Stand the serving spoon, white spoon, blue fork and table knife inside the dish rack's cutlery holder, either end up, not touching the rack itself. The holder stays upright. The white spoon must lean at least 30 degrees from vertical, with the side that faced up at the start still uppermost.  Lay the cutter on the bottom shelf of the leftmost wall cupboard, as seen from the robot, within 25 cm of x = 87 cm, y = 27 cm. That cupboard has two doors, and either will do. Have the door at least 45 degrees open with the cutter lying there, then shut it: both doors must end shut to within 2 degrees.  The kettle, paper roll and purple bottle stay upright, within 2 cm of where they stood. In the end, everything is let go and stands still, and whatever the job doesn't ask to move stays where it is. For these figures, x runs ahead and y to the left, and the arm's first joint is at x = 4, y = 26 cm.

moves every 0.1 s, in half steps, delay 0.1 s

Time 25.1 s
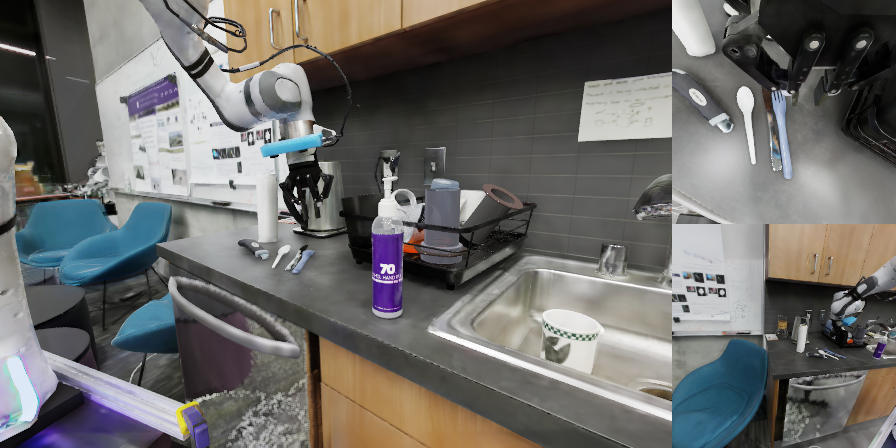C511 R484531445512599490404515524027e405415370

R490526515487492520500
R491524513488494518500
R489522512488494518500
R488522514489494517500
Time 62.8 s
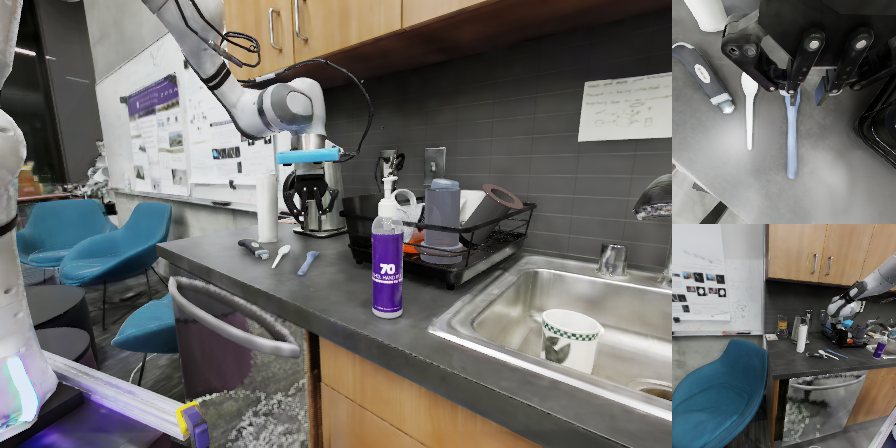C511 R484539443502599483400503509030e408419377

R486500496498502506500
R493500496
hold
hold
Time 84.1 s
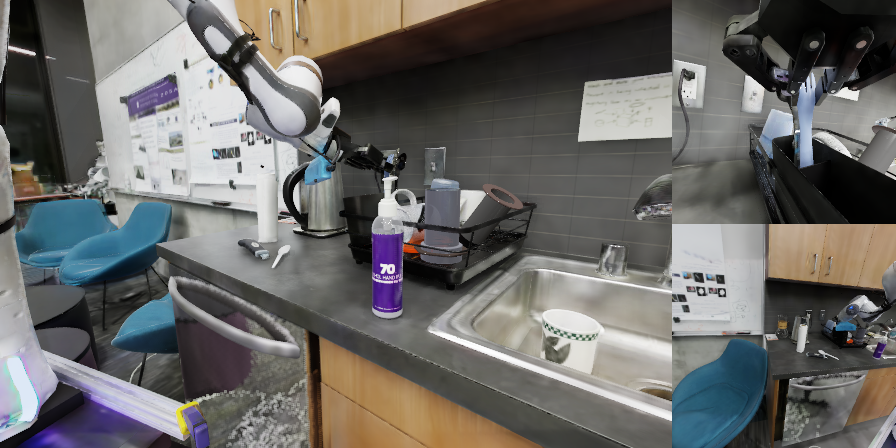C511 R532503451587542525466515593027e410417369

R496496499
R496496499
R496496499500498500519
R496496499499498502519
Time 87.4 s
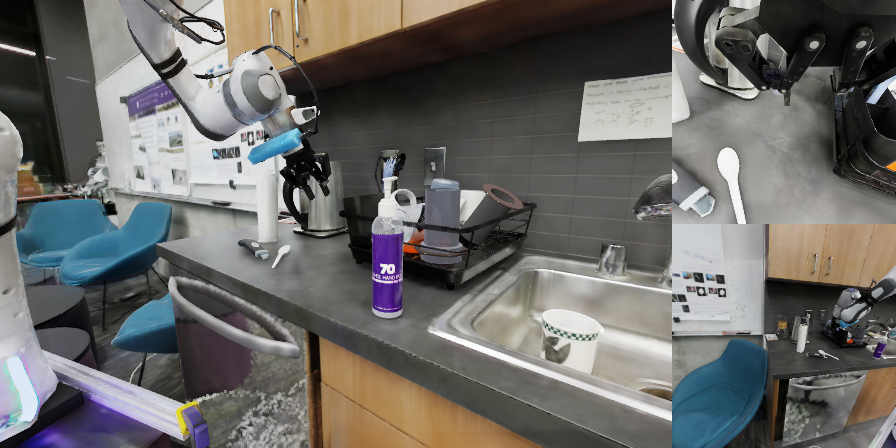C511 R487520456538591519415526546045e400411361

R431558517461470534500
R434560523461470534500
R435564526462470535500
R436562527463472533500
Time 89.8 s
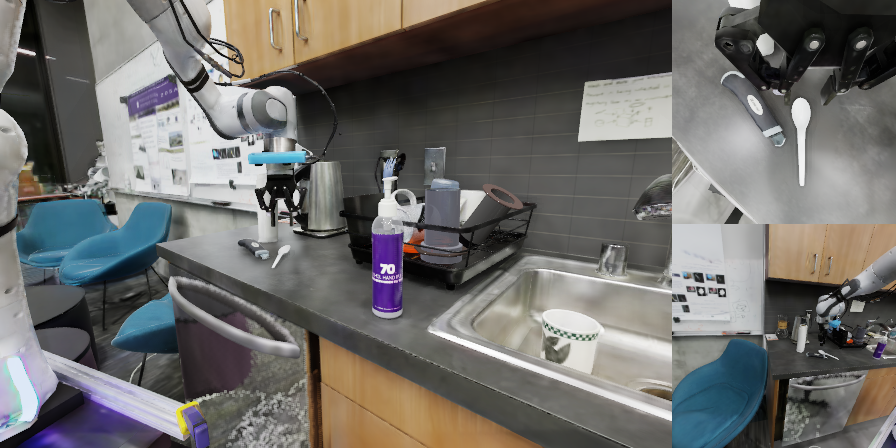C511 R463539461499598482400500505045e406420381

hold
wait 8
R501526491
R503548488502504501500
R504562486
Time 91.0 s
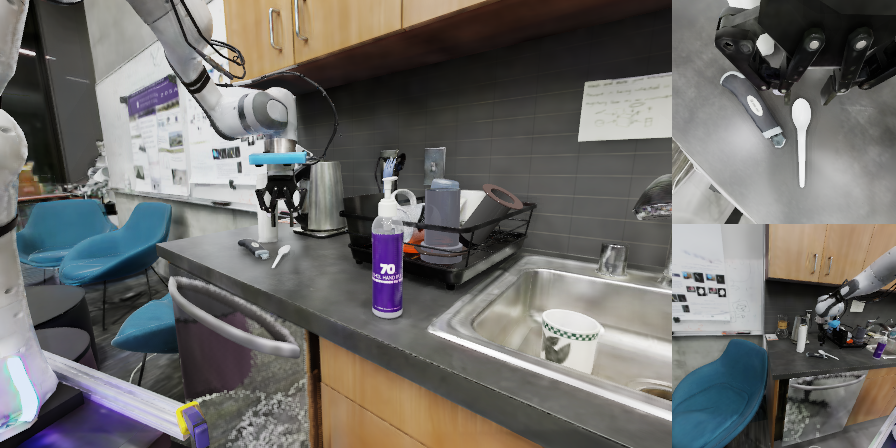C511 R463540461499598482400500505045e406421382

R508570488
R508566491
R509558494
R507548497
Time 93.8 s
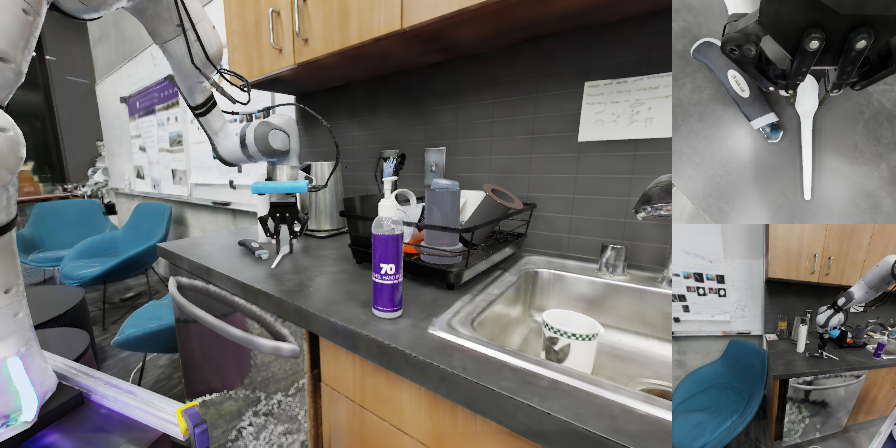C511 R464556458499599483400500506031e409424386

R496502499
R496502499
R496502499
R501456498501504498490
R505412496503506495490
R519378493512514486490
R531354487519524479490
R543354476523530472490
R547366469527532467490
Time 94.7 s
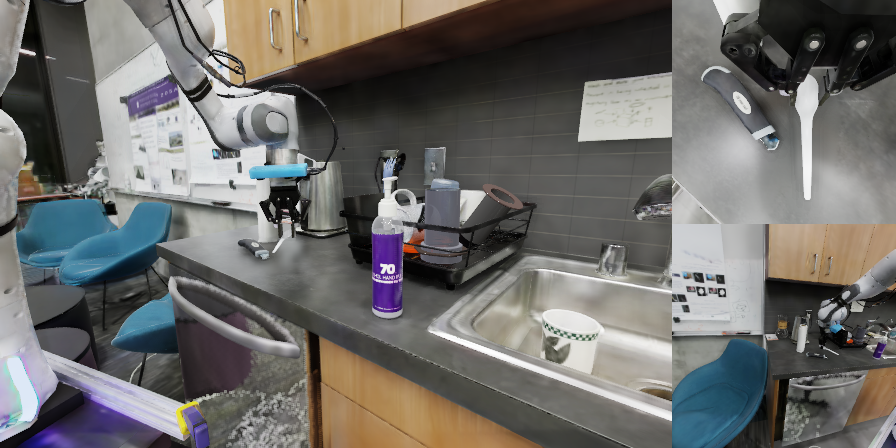C511 R467543460503599490401504512031e406420380

R550380468528534466490
R547388469529534467490
R548392472529534467490
R548390472529534467490
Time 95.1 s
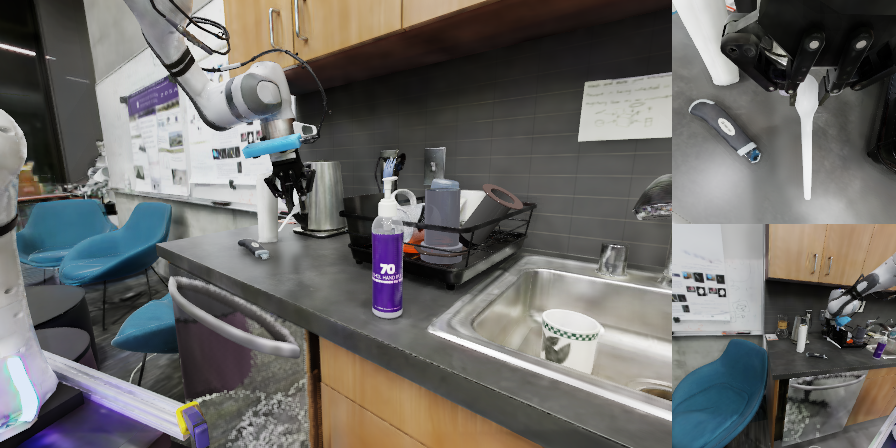C511 R475527458518598504406516529031e400413367

R549392473529534467490
R554394473529534467490
R561400471531534468490
R566404470531534468490
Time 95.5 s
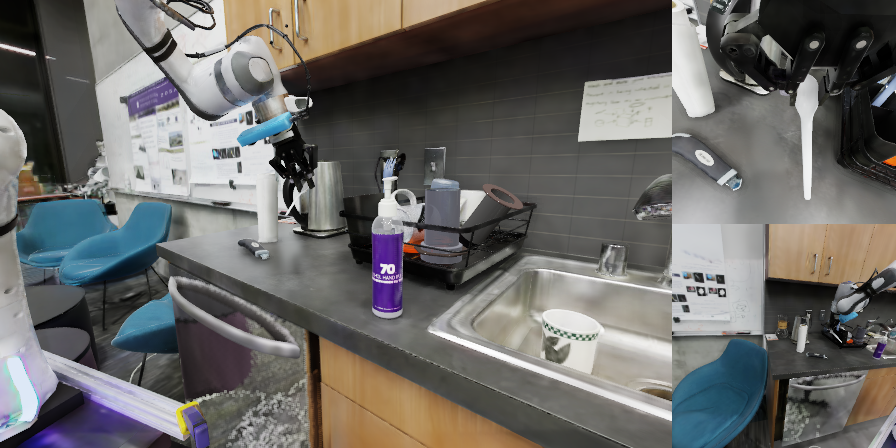C511 R482512456534593514415525546031e396410357

R573410467531536468490
R577414467531536468490
R582418468532536466490
R583422469532534466490
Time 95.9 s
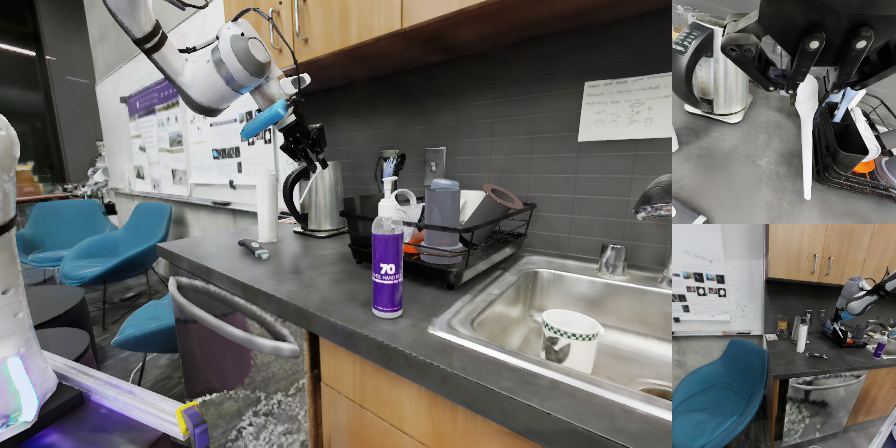C511 R491501453551583521428528563031e394409351

R582430471530532470490
R578440473528528473490
R572446478523526477490
R555456486515518481490
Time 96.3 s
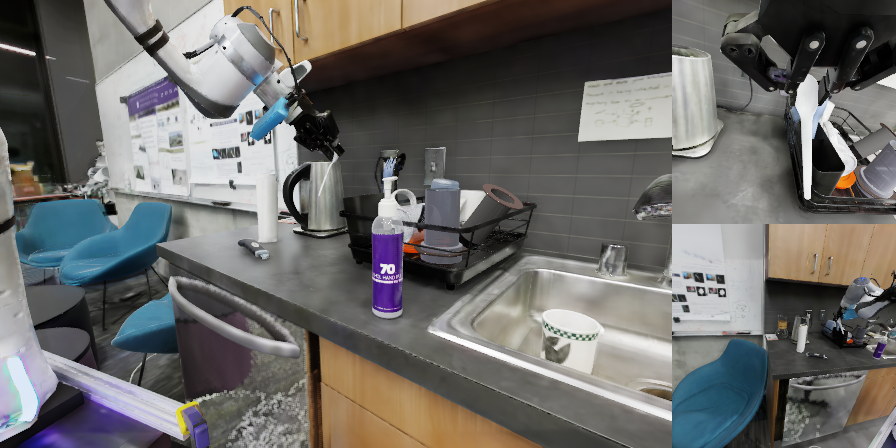C511 R501494449565572524441527576031e393409349

R550458493513516484490
R550462497511514483490
R553462497511514483490
R553466497510512485490
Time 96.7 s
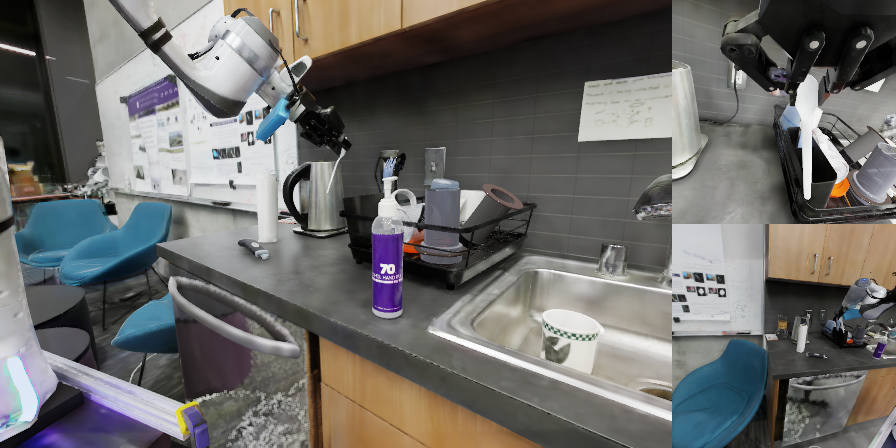C511 R505491447570567524448525582031e393409349

R552470498509510487490
R550472500508510488490
R549474502508510488490
R549474502508510488490
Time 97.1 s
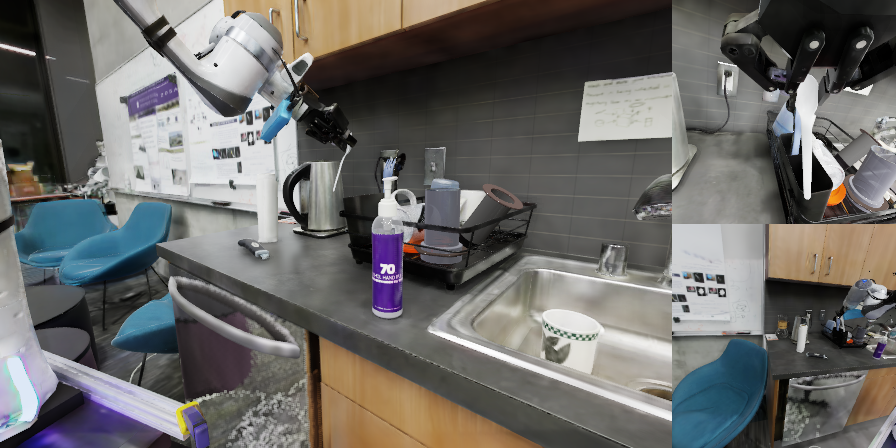C511 R509489446573564523453524585031e394409350

R547474502506508487490
R541476503505506489490
R535478504504504491490
R531480504503504492490
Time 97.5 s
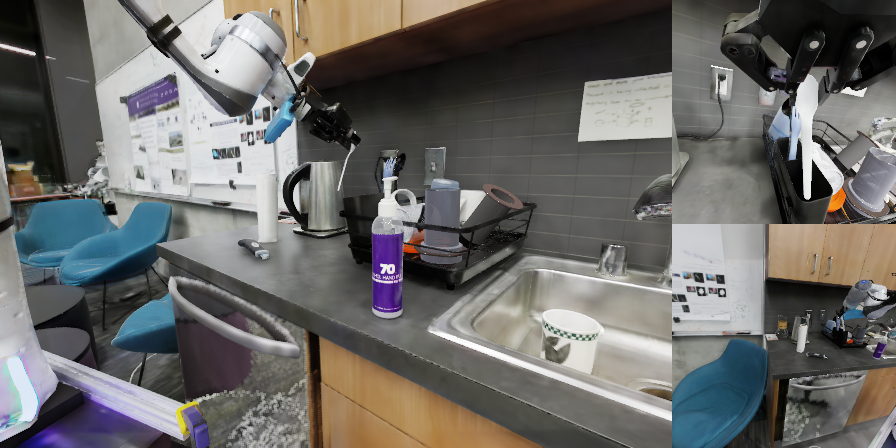C511 R511488445575562523455523586031e395409350

R531480504500502493490
R531480504500502493490
R527482503502502494490
R518490502
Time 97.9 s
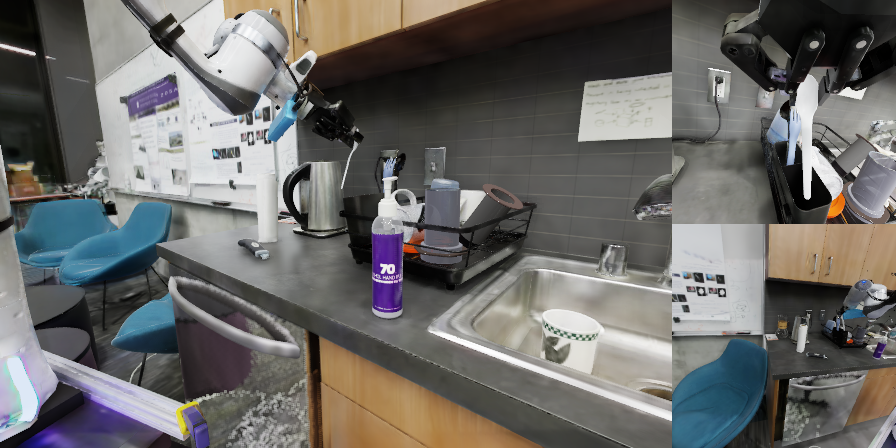C511 R513487446577560523456523587031e395409351

R508496503
hold
hold
hold
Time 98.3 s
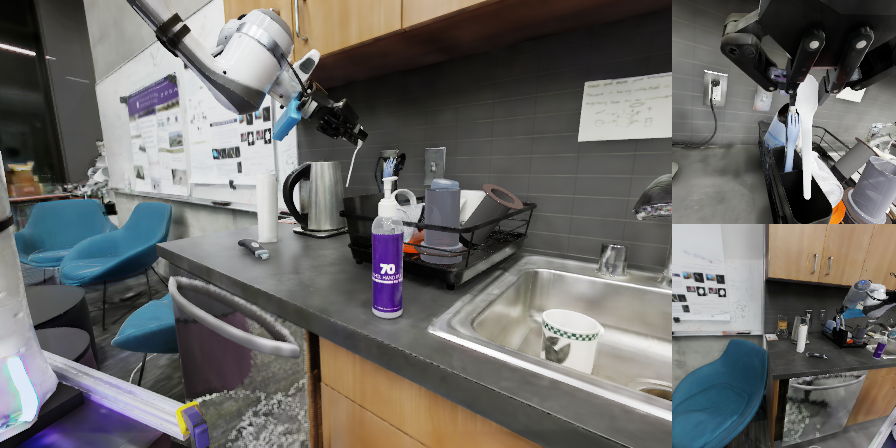C511 R515486446578559523457523587031e396409352

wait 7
R522516503498502499490
R548532508
R552536508
R544560506
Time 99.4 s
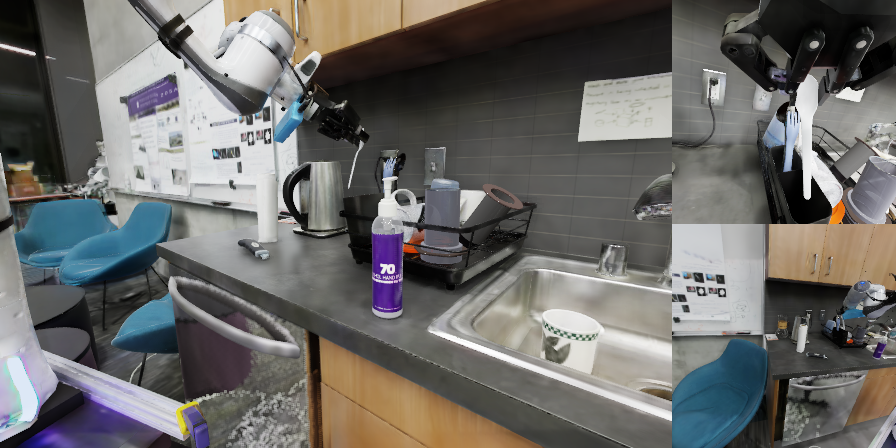C511 R517487446578558522458524587031e397410353

R531578501
R519566501
R512568496
R511562495
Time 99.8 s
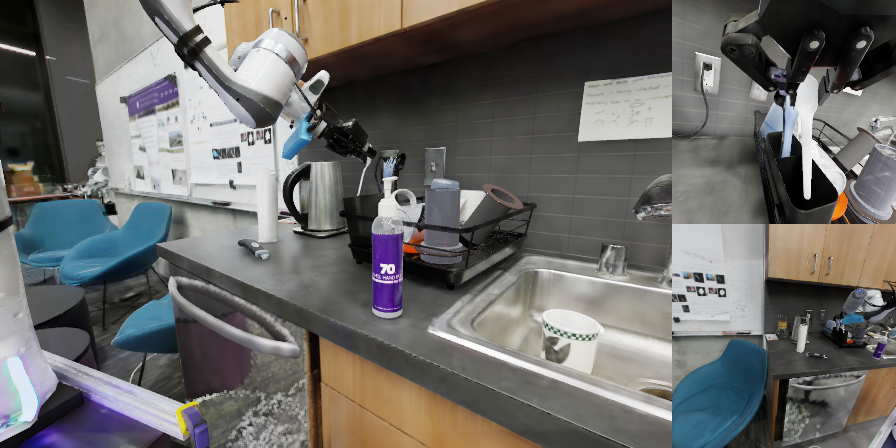C511 R520497445578558521458525587031e402411357

R507558493
R508544496
R505540496
R504534498
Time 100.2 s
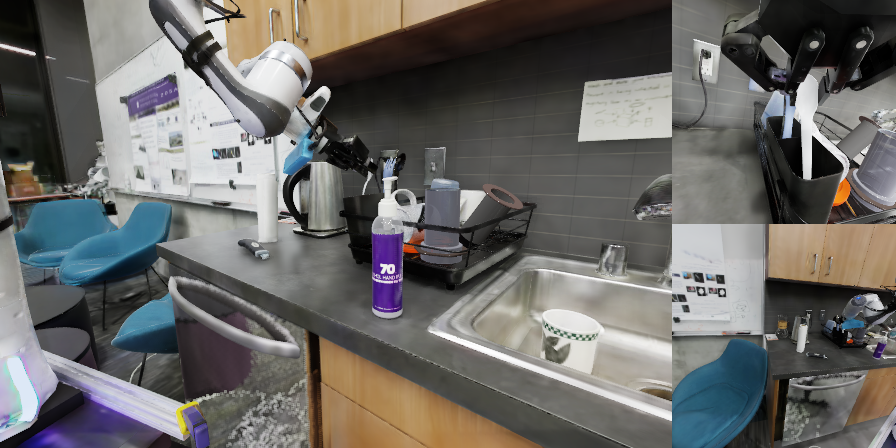C511 R520504443579558521458525587031e405412360

R504532498
R504532498
R504528498
R504526498
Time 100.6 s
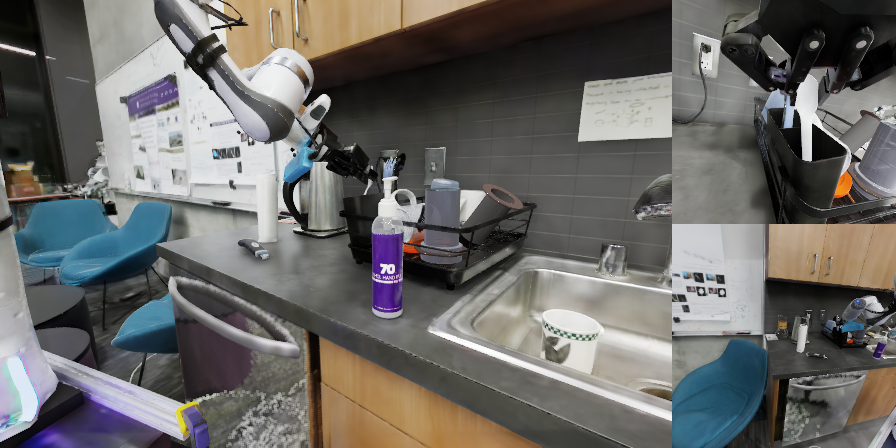C511 R520509442579558521458525588031e406413361

R504526498
R502524497
R504522498
R504516498
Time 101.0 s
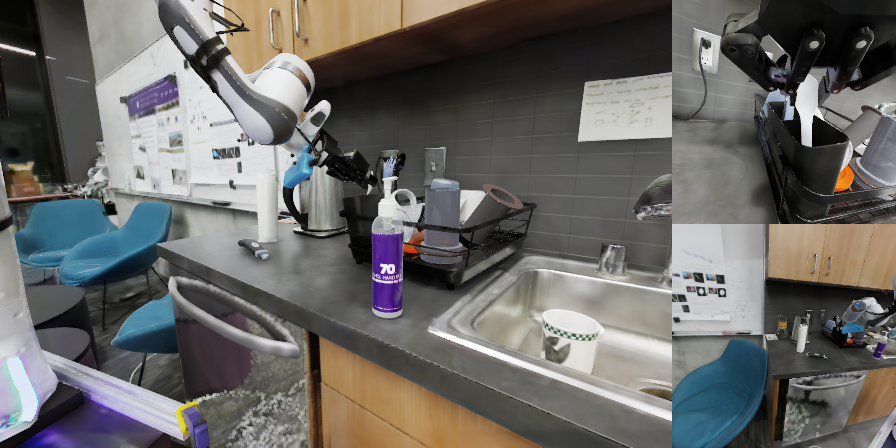C511 R520512442579558521458524588031e407413362

R503510499
R504506501
R504504501
R504504501
R503504502
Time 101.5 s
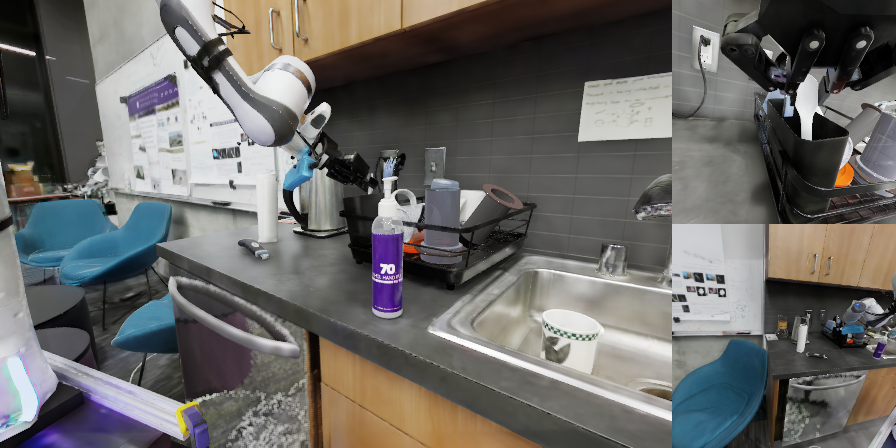C511 R520513441579558521458524588031e408414362

R502504504
R501502506
R501500506
R501500506
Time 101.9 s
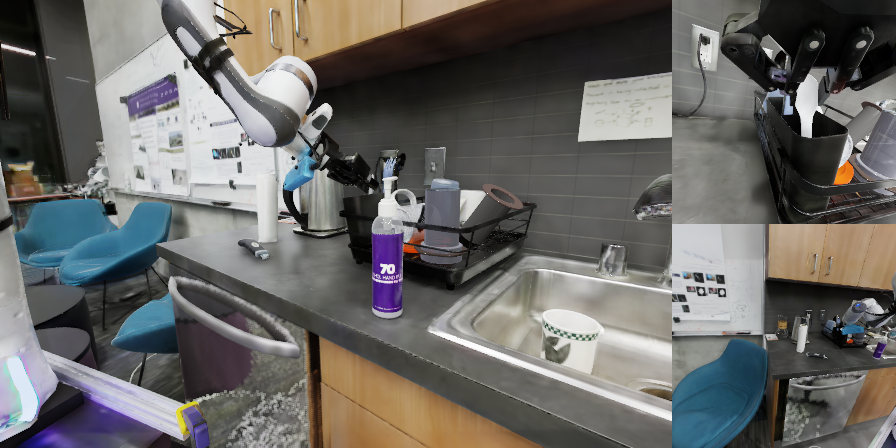C511 R521513441578559522458524587031e408414362

hold
hold
hold
hold
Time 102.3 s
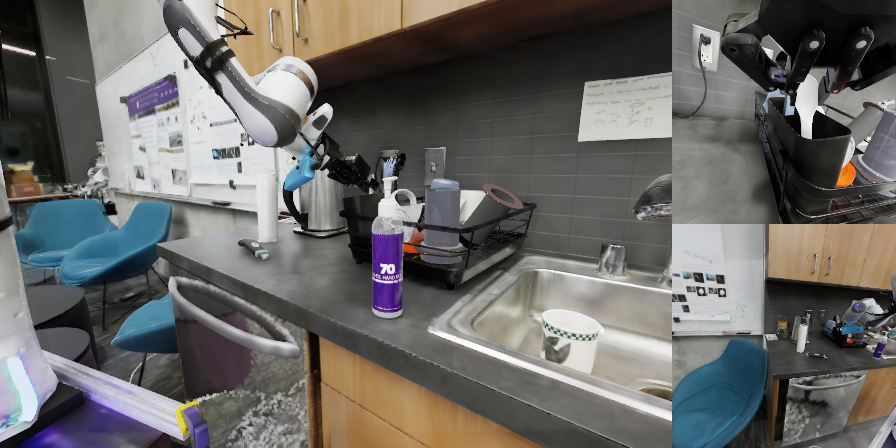C511 R521513442578559522458524587031e408414363

hold
hold
R499500497500502500518
R499500497500502500518
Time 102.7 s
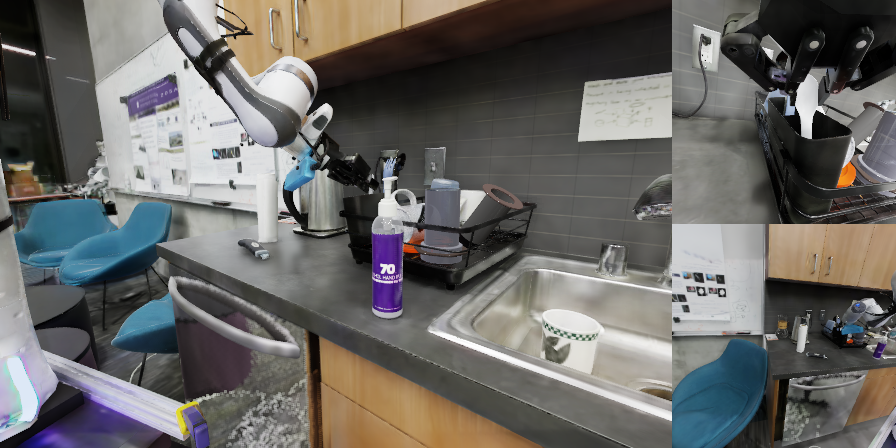C511 R521513442578559522458524587031e408414363

R498500499500502500518
R498500499500502500511
hold
hold
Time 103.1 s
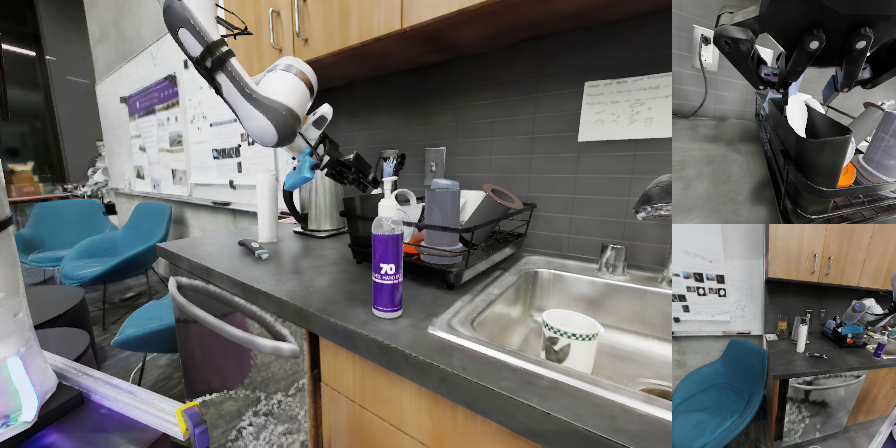C511 R521513442578559522458524587049e408414363

hold
hold
hold
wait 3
R472472491
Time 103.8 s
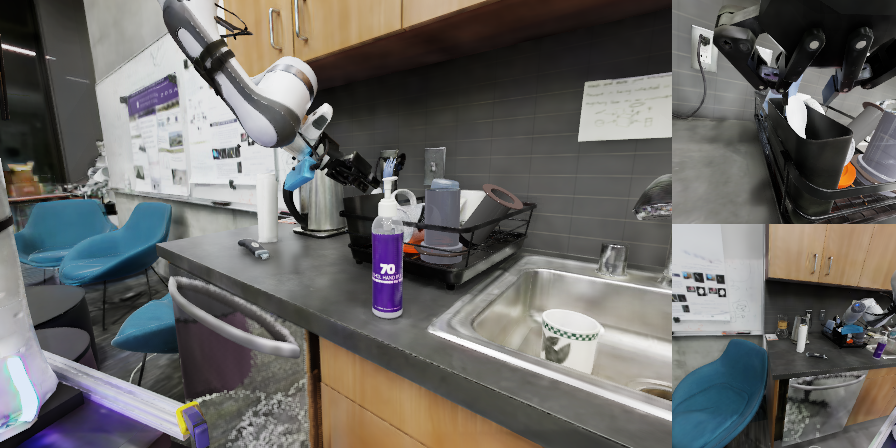C511 R521513442578558521458523588049e408414363

R447442486
R420410490
R401386489501498496500
R390374499503498495500
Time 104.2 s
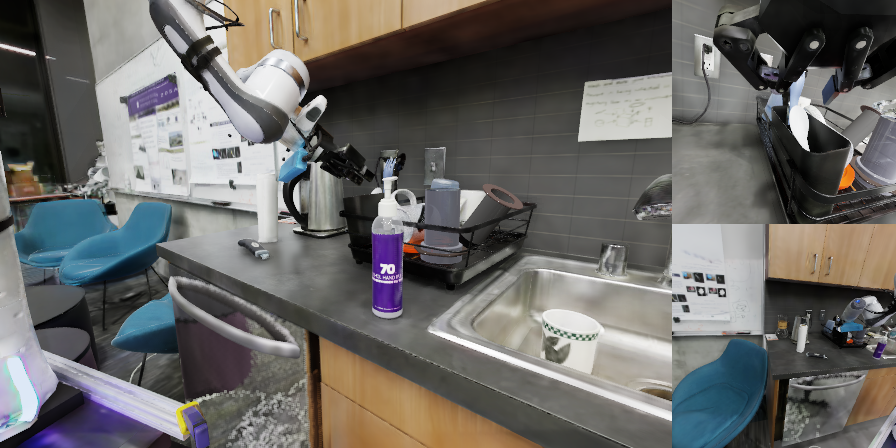C511 R516507443578559521459522589049e403412359

R386372505504498493500
R387374511504498493494
R389378515504498493494
R392380517504500493494
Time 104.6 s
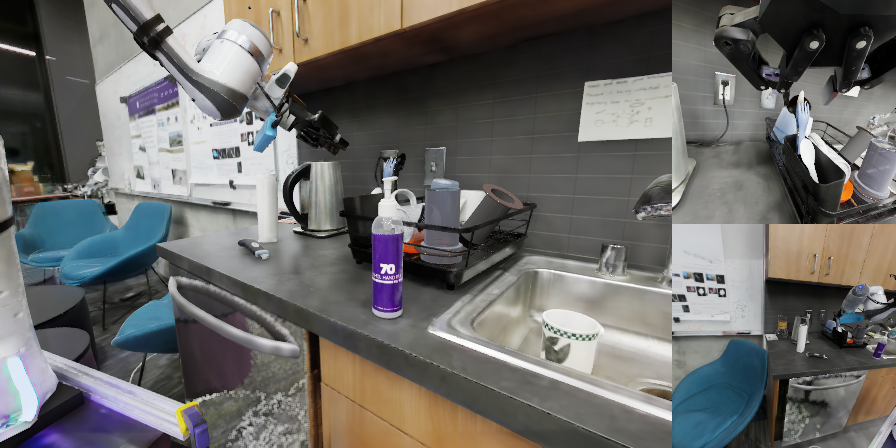C511 R502489448579556524460518590045e391408348

R397380518506500492500
R399380521506500492500
R404380525506500492500
R409380528504500493500
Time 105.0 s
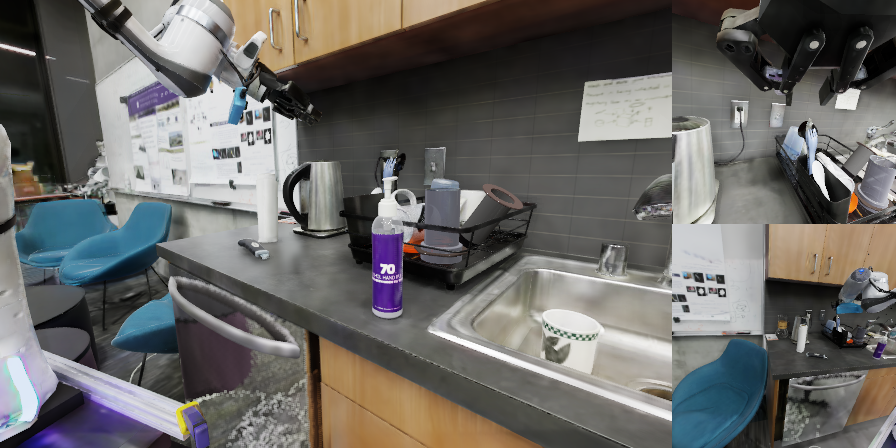C511 R487471453581553526461514591041e382408338

R413376533506498492500
R419370542506498492500
R423368550506500492500
R428368558506500492496
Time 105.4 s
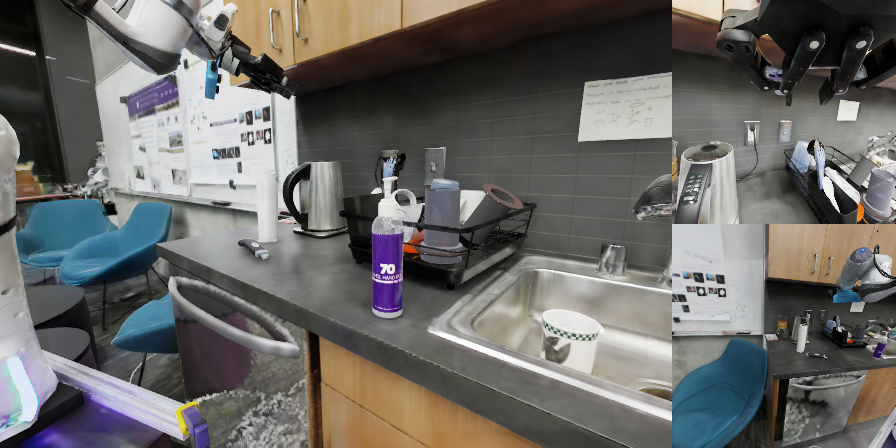C511 R473454459582550529462510592041e377409332

R432368563506500492500
R437370569506500492494
R441370574506500492500
R444372583504502493500
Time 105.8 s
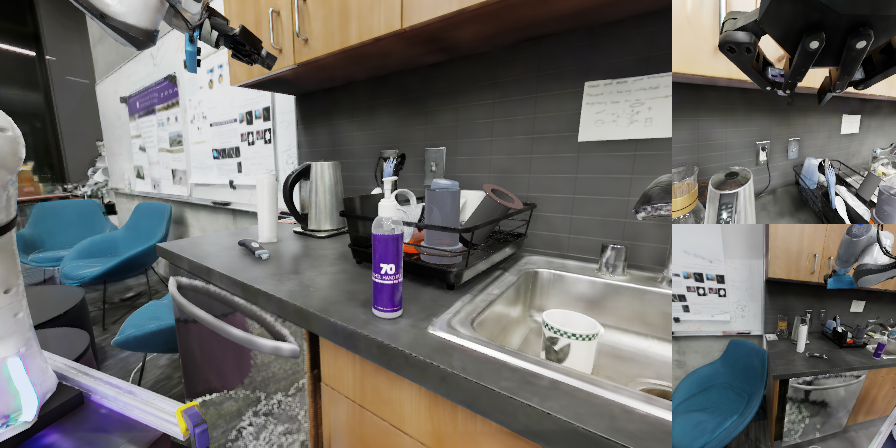C511 R462435466584545531463506593036e376409332

R445374589506502494500
R447374594506502494500
R448374595506500494500
R450374596505500496500
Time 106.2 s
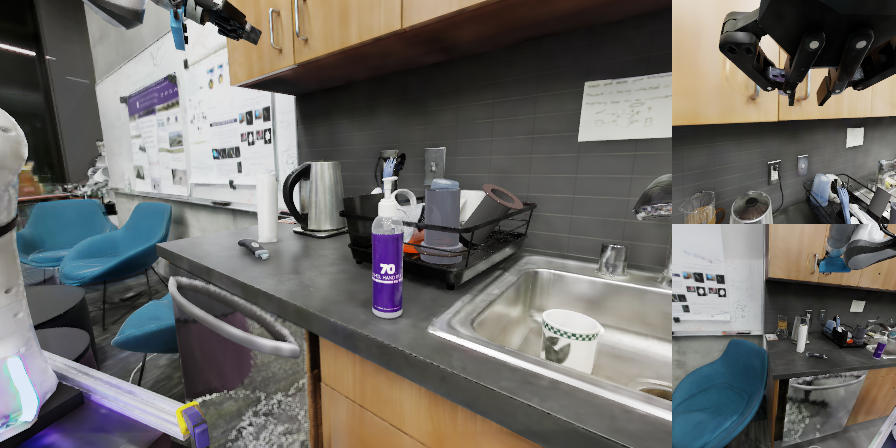C511 R452417476586540532464502593035e377409338

R450372596505500496500
R469406575
R488442554
R505470535
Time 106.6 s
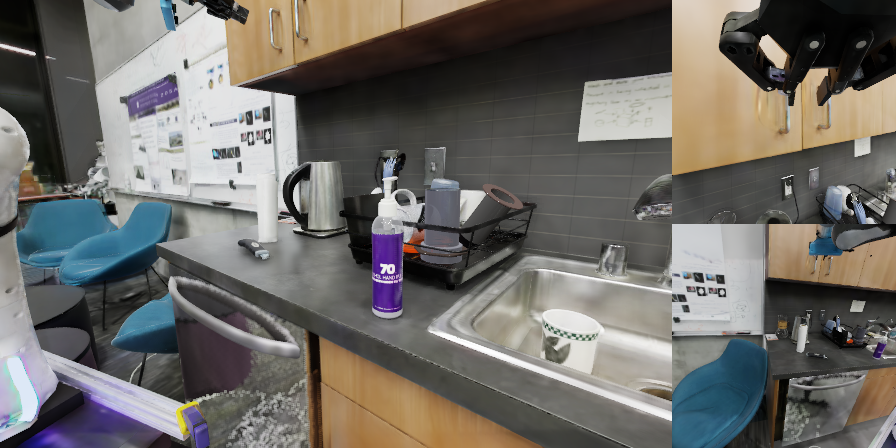C511 R443403486586538534464499593035e379408348

R512480522
R507482514
R505480511
R503482509
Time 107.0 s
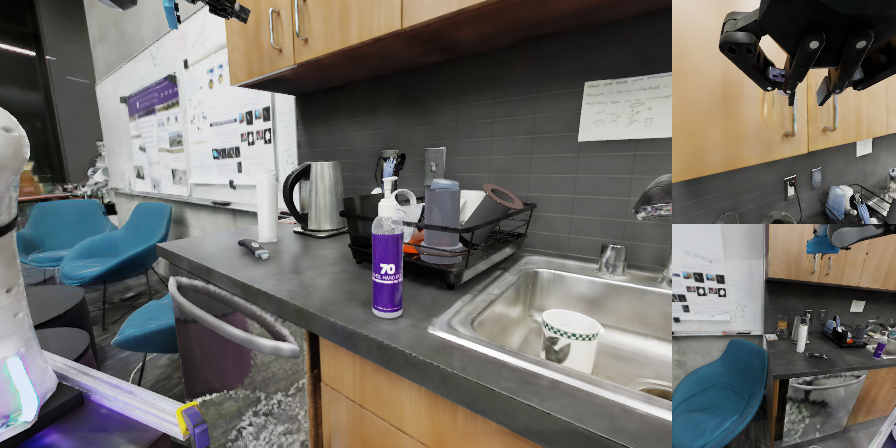C511 R444401489586539534464499593035e381408351

R503486507
R504494505
R503498502
hold
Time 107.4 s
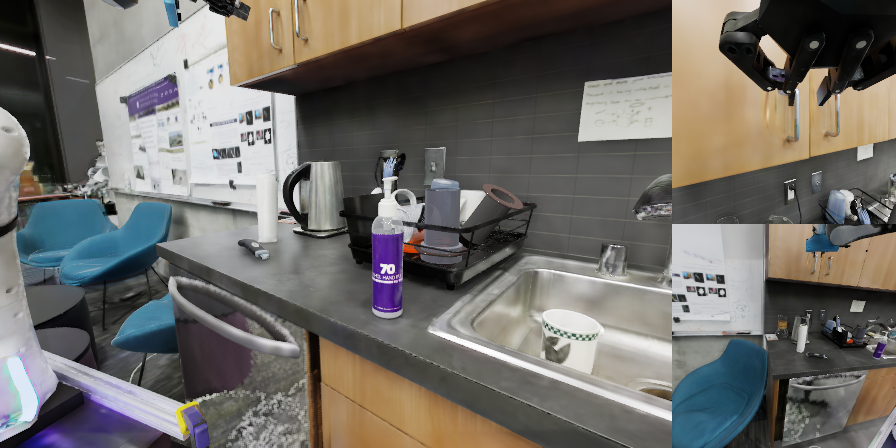C511 R444399490586538533464500593035e381408353

hold
hold
hold
hold
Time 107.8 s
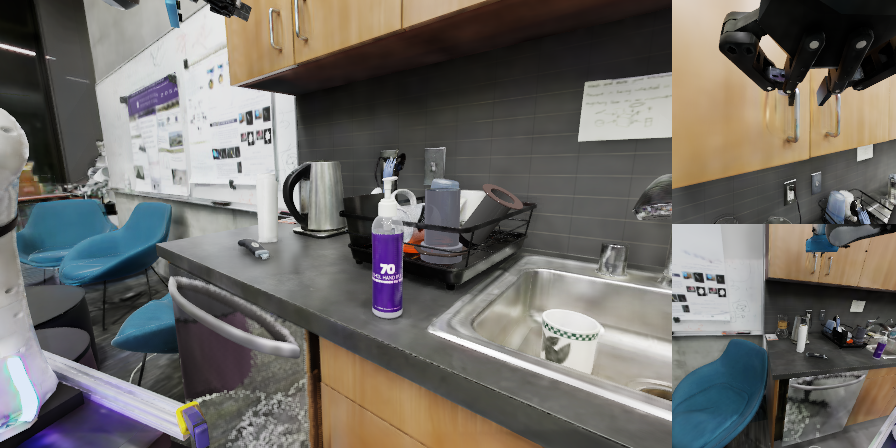C511 R444400490586538533464501593035e381409353

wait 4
R525510509
R549522523
R548522525
R557528533
R557528538
